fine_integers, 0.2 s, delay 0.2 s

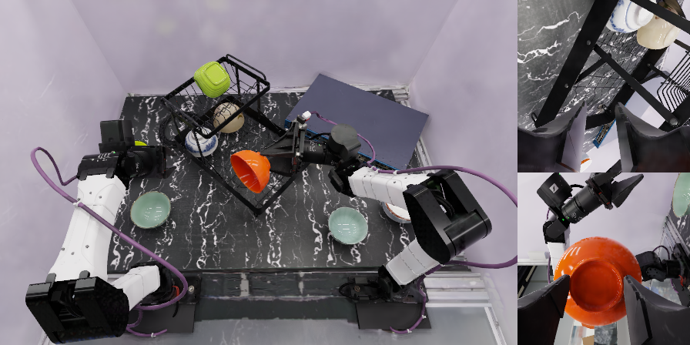R 269 21 258, 15 99 3, -4 3 -100, 52. L 298 278 204, 59 -6 -80, 80 -4 60, 29. Camera -126 25 850, 51 2 -86, 0 -100 -2
26923,2148,25779,-15362,1523,-797,5224,29833,27750,20412,18907,17869,5610,2901

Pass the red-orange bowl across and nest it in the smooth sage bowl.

26530,1303,26774,-15119,1427,-995,4164,28338,22546,24544,19165,14333,6818,2976
